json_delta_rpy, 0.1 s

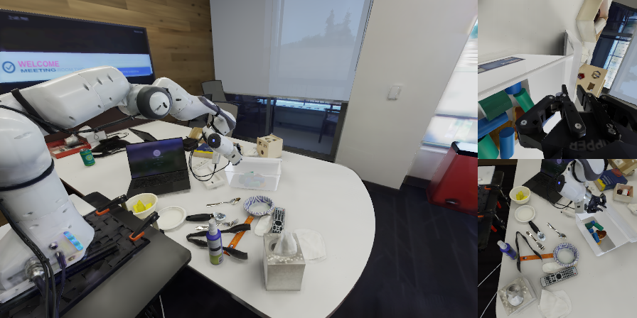R 844 -73 126, 79 9 -61, 58 23 78, 24. Camera -55 -627 654, 75 47 -46, 52 -85 -2

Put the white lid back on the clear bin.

{"arm": {"position": {"x": -0.5, "y": 0.6, "z": 0.1}, "rotation": {"roll": 0.4, "pitch": 0.3, "yaw": 0.0}, "grip": 0.00}}
